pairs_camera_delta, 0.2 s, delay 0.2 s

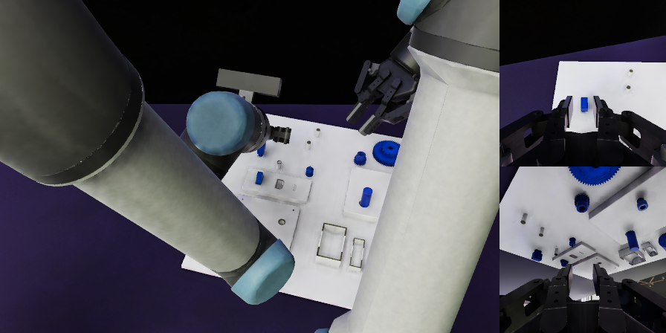R 192 -80 871, -61 74 29, 50 64 -59, 26. L 13 -61 890, 17 -3 98, 97 18 -16, 25. Camera 713, 0 -67 -74

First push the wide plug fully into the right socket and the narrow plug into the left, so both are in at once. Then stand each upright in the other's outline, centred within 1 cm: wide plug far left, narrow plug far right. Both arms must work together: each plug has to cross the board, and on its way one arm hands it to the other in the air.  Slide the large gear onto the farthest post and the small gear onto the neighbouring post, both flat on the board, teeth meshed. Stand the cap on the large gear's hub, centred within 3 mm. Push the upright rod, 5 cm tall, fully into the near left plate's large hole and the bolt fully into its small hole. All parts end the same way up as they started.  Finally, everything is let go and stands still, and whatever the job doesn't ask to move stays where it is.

R: position x=+0 y=+0 z=+0 | L: position x=+1 y=-2 z=-3 rotation rx=+0.2 ry=+0.2 rz=-0.1 grip=-1
